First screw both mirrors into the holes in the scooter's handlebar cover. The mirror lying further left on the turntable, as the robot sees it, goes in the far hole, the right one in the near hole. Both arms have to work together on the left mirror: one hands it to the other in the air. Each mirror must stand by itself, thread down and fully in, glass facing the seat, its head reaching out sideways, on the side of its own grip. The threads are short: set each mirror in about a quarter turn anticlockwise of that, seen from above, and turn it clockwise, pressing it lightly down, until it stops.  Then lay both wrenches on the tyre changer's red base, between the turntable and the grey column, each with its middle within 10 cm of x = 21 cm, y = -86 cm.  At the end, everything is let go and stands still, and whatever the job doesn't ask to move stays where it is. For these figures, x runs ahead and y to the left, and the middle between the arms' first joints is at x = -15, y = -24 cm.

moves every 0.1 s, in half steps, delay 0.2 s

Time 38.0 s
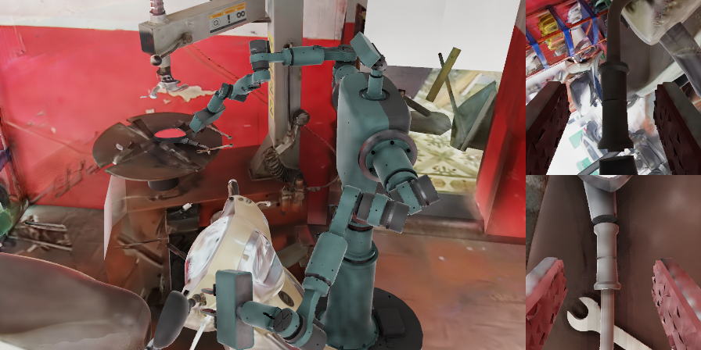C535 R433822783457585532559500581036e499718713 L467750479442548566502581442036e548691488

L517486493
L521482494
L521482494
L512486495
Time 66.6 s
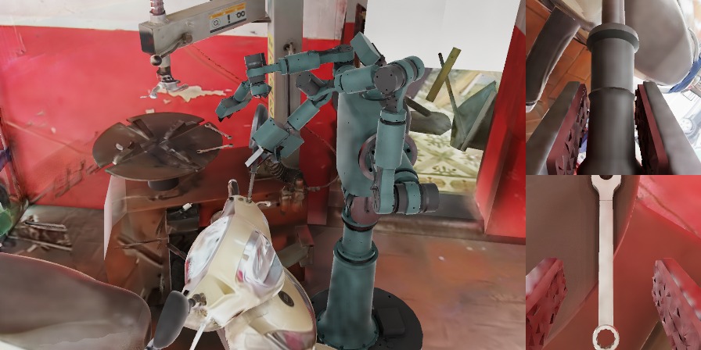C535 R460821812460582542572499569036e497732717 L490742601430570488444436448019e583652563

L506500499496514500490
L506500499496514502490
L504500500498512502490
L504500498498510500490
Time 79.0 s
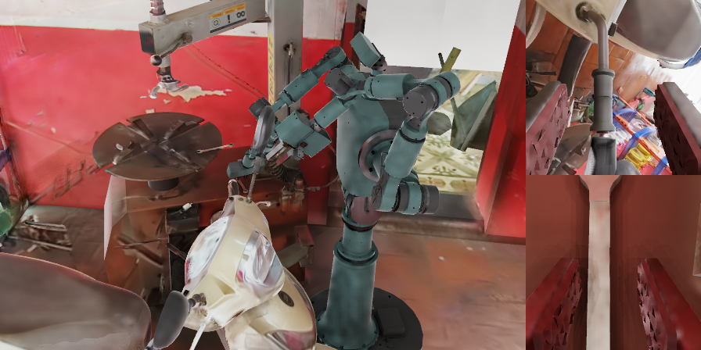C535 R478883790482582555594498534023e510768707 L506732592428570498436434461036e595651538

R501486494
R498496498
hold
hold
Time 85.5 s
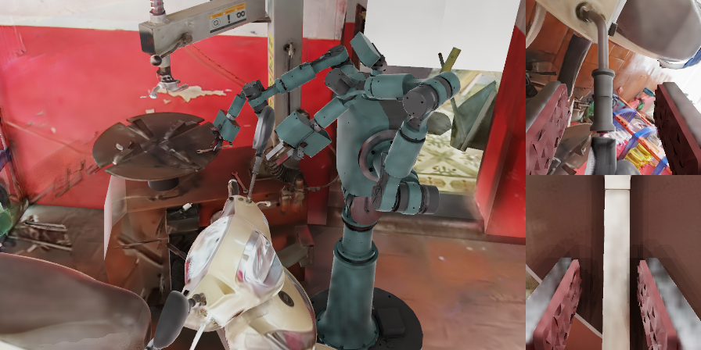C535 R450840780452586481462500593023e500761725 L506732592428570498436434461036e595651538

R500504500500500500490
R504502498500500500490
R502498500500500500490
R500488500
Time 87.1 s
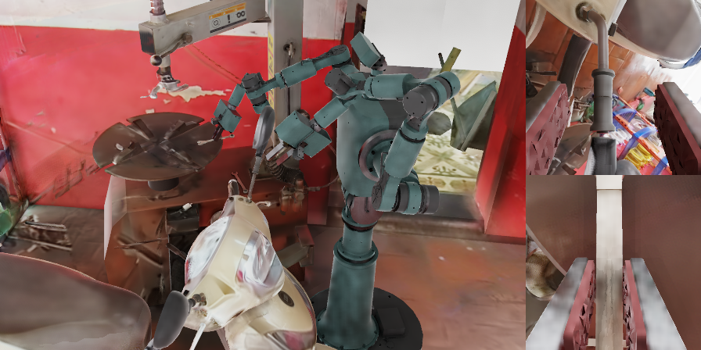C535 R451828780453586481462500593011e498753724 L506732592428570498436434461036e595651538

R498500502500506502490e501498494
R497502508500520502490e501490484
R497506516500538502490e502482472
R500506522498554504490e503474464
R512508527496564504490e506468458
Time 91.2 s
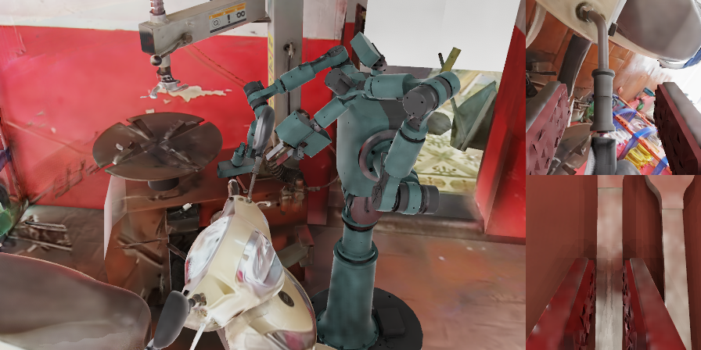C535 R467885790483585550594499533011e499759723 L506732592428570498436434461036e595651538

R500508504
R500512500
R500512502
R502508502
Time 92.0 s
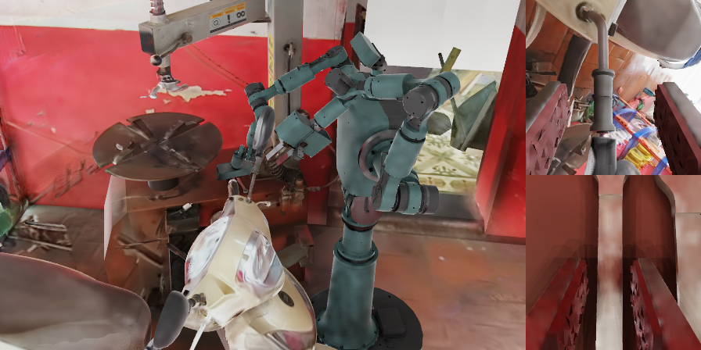C535 R467889791483585550594499534024e500763727 L506732592428570498436434461036e595651538

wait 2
R502490496
R505478492
R503484492
R501484492
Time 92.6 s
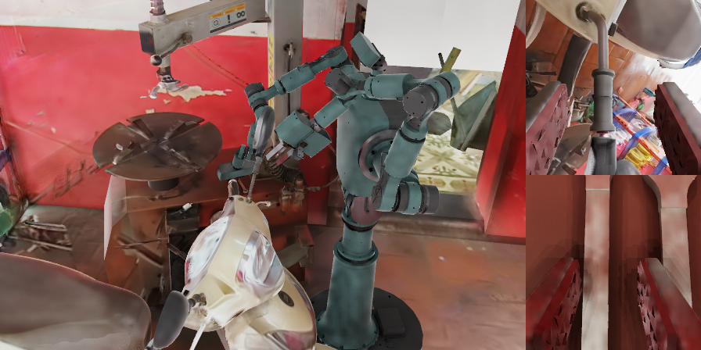C535 R468887791484585550594498534023e500762725 L506732592428570498436434461036e595651538

R503478492
R501486494
R503486494
R505476492
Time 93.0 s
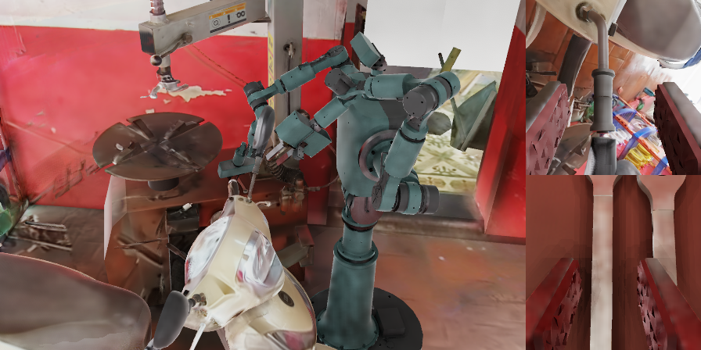C535 R469884789484585550594498534023e500759721 L506732592428570498436434461036e595651538

R501484494
hold
hold
hold
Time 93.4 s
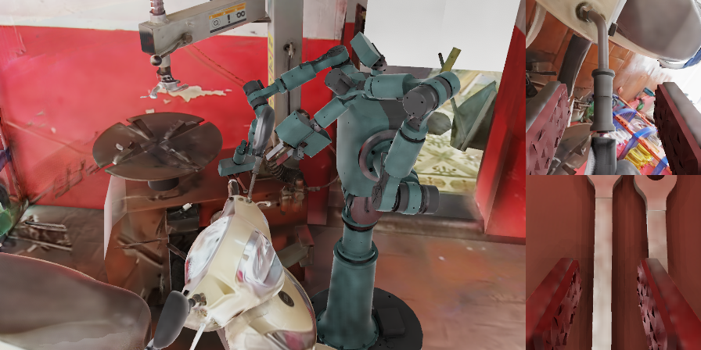C535 R469881788484585550594498534023e500757718 L506732592428570498436434461036e595651538

hold
R506500499
R510498497
R508498495
R507498495
R507498495
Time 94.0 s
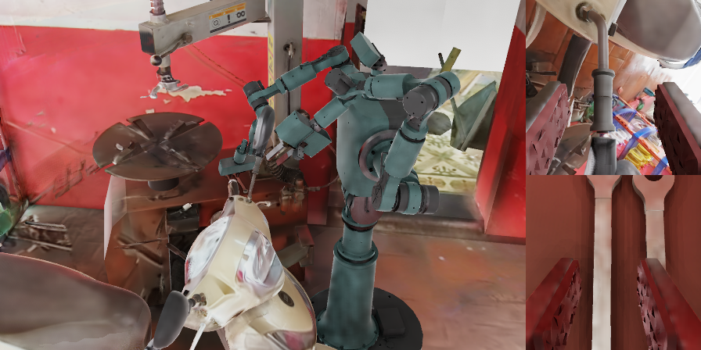C535 R470880788483585550594499534023e500757717 L506732592428570498436434461036e595651538

R506500497
R506500499
R506500499
R504500496
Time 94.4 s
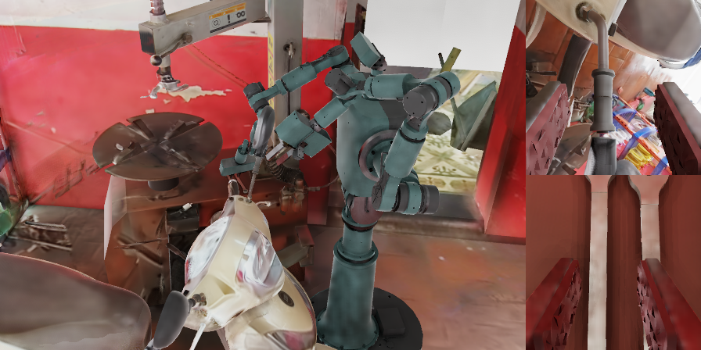C535 R471880787483585550594499534023e501757714 L506732592428570498436434461036e595651538

R504500496
R506498499
R504498498
R504500496
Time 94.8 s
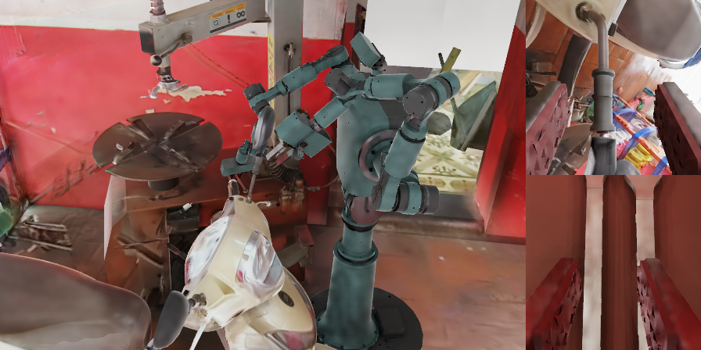C535 R472879786483585550594499534023e502757713 L506732592428570498436434461036e595651538

R504500496
R504500498
R504500498
R504498498
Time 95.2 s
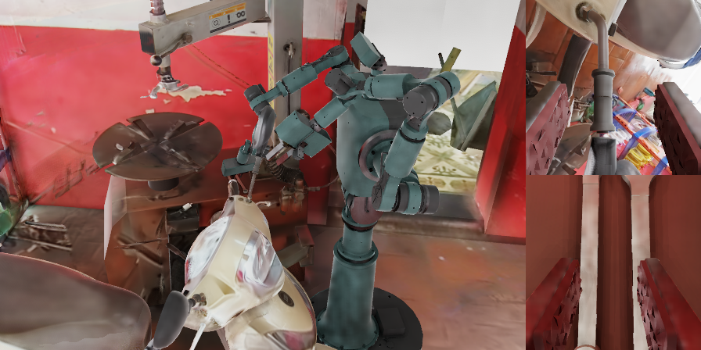C535 R473879786483585550594499534023e503758712 L506732592428570498436434461036e595651538

R504498496
R504500498
hold
hold
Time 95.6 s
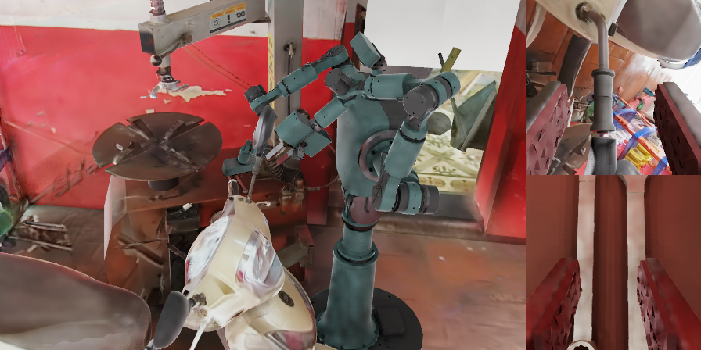C535 R474879785483585550594499534023e503758711 L506732592428570498436434461036e595651538

hold
hold
hold
hold
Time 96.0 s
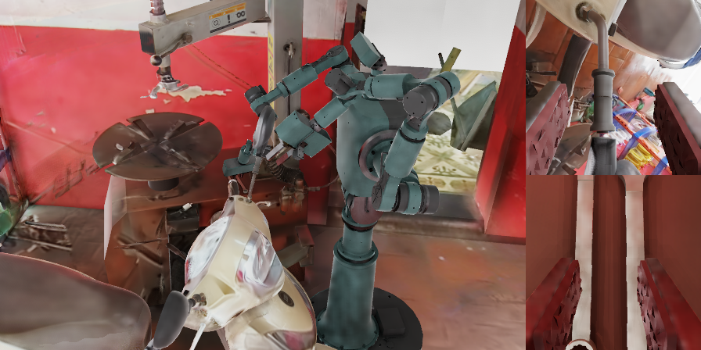C535 R474879785483585550594499534023e503758710 L506732592428570498436434461036e595651538

hold
hold
hold
hold
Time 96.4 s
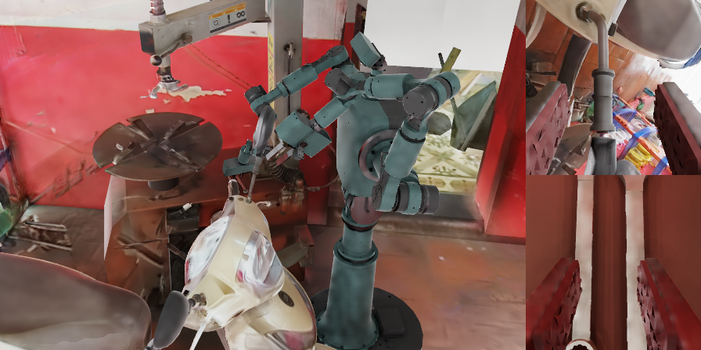C535 R474879785483585550594499534023e503758710 L506732592428570498436434461036e595651538

hold
hold
hold
hold
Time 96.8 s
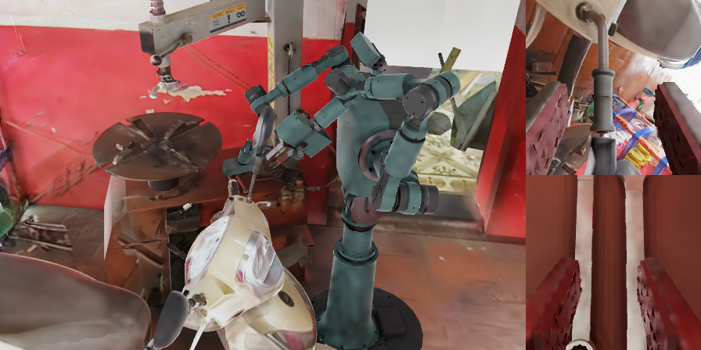C535 R474879785483585550594499534023e503758710 L506732592428570498436434461036e595651538

done
